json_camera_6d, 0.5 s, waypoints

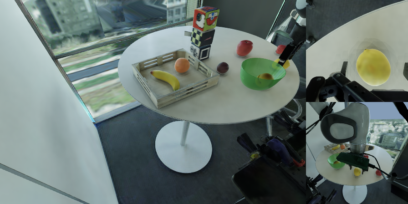R 597 -179 671, 7 69 72, -78 49 -39, 87. Camera 449, -7 -68 -73
{"arm": {"position": [0.597, -0.179, 0.671], "rotation": [0.618, 0.540, -0.571, -0.783, 0.489, -0.385], "gripper": 0.087}}

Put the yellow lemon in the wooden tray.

{"arm": {"position": [0.597, -0.172, 0.687], "rotation": [0.625, 0.536, -0.567, -0.777, 0.495, -0.389], "gripper": 0.087}}
